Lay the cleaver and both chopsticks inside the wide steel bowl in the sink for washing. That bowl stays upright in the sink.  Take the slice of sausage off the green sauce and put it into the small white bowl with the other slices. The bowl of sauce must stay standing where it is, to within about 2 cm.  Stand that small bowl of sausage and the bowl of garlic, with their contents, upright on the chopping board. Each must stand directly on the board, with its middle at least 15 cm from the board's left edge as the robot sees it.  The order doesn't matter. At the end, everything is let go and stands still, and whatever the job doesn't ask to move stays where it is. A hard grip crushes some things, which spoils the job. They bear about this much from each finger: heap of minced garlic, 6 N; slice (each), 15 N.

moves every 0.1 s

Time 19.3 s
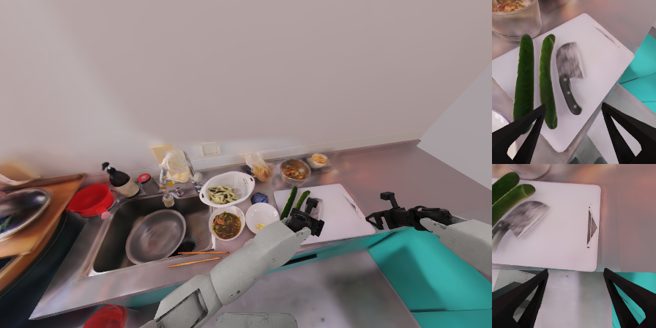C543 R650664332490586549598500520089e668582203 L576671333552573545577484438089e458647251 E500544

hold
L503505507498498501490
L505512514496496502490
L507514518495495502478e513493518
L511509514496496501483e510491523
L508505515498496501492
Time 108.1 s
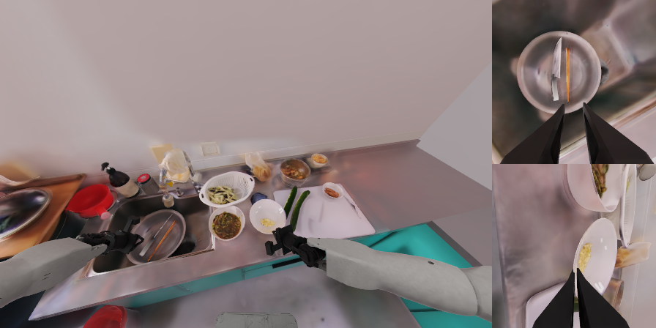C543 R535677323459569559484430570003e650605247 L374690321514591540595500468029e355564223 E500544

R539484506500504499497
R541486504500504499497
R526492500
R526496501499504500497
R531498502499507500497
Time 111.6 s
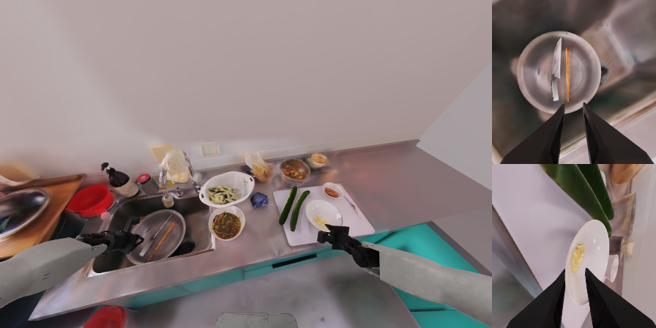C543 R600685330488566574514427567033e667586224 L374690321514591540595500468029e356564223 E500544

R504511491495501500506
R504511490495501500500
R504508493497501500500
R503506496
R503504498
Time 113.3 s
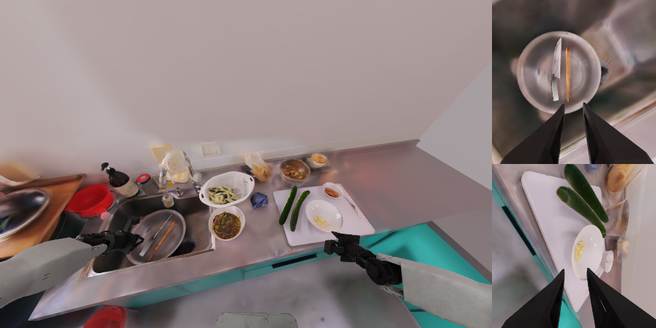C543 R597673315488568572515429569035e671574217 L374690321514591540595500468029e356564223 E500544

hold
hold
hold
hold
hold
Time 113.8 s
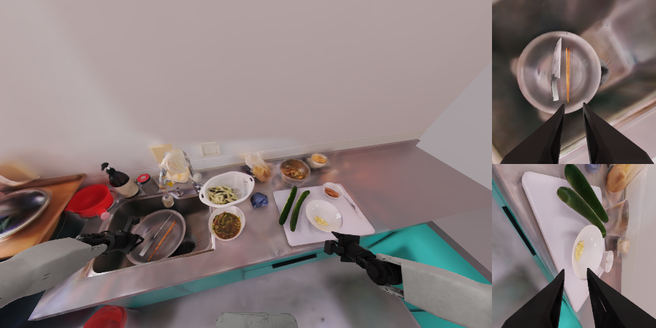C543 R597673315488568572515429569035e671574217 L374690321514591540595500468029e356564223 E500544

hold
hold
hold
hold
hold
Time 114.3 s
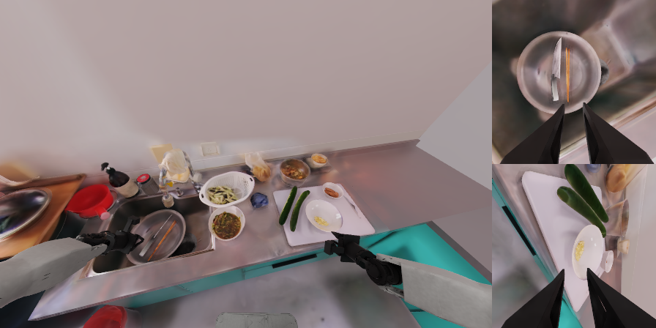C543 R597673315488568572515429569035e671574217 L374690321514591540595500468029e356564223 E500544

hold
hold
hold
hold
hold
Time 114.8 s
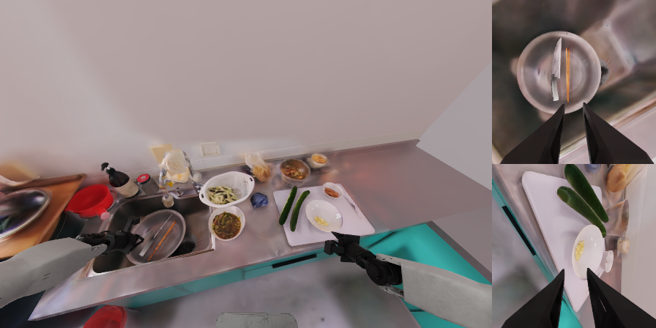C543 R597673315488568572515429569035e671574217 L374690321514591540595500468029e356564223 E500544

done
